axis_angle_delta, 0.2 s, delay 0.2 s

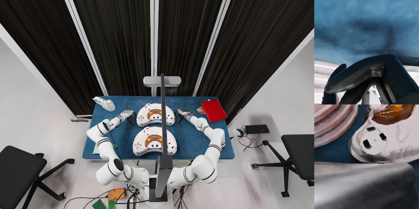R 529 -168 37, -21 62 -76, 97 24 -7, 75, tips -19 81 133, -29 142 144, -35 81 101, -52 80 94, -58 82 63. L 504 202 36, -21 -60 -77, 97 -25 -7, 72, tips 12 79 137, 23 137 149, 29 81 93, 42 77 76, 60 72 74. Camera -174 23 1278, 56 -1 -83, 1 -100 2

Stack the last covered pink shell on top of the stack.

right position: -1.0 2.6 7.2; rotation: 0.67 0.06 0.74 4.9; gripper: 8.0; thumb: 0.0 0.1 -0.1; index: 0.0 0.0 0.0; little: 0.0 0.0 0.0
left position: 0.2 -2.1 7.6; rotation: -0.80 -0.26 -0.54 3.8; gripper: 8.0; thumb: 0.0 0.0 0.0; index: 0.0 0.0 0.0; middle: 0.0 0.0 0.0
